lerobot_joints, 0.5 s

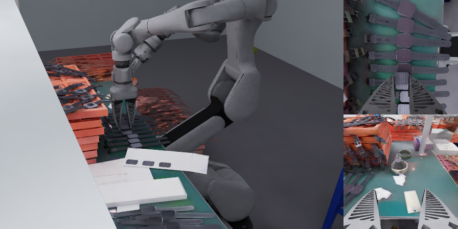R joints -114 -38 25 -152 92 -62 -56, 190 -288 123, 75 -1 -66, -1 -100 0, 119. L joints -7 25 108 -85 -29 55 -59, 285 92 40, 0 0 -100, -100 0 0, 37. Base. Camera 741 1809 813, -33 -86 -38, -93 36 0
{"right_j1.pos": -114.2, "right_j2.pos": -38.0, "right_j3.pos": 24.9, "right_j4.pos": -151.7, "right_j5.pos": 91.6, "right_j6.pos": -62.2, "right_j7.pos": -56.1, "right_grip.pos": 99, "left_j1.pos": -7.1, "left_j2.pos": 25.3, "left_j3.pos": 107.7, "left_j4.pos": -85.2, "left_j5.pos": -28.7, "left_j6.pos": 55.1, "left_j7.pos": -59.2, "left_grip.pos": 30, "forward.pos": 0.0, "left.pos": 0.0, "turn_left.pos": 0.0}

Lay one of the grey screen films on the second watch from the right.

{"right_j1.pos": -114.2, "right_j2.pos": -38.0, "right_j3.pos": 24.9, "right_j4.pos": -151.7, "right_j5.pos": 91.6, "right_j6.pos": -62.2, "right_j7.pos": -56.1, "right_grip.pos": 99, "left_j1.pos": -7.1, "left_j2.pos": 23.8, "left_j3.pos": 107.7, "left_j4.pos": -85.1, "left_j5.pos": -29.0, "left_j6.pos": 55.3, "left_j7.pos": -59.0, "left_grip.pos": 27, "forward.pos": -0.1, "left.pos": 0.1, "turn_left.pos": 0.0}
